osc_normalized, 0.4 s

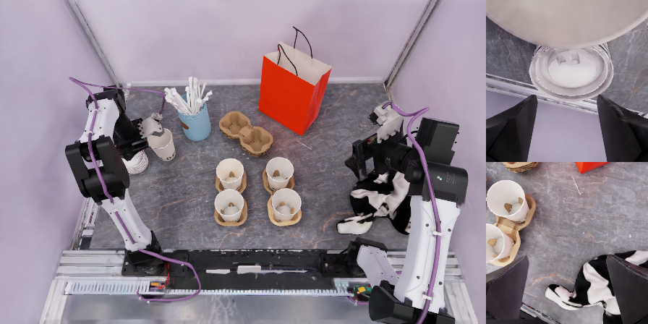R 218 -274 303, 72 40 -56, 50 -87 1, 85. L 363 432 97, 5 -3 -100, -94 -35 -3, 61. Camera -172 4 953, 49 3 -87, 1 -100 -3

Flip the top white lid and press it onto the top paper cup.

[0.000, 0.000, 0.000, 0.000, 0.000, 0.000, -1.00, 0.000, 0.000, 0.000, 0.000, -0.005, 0.002, -0.44]
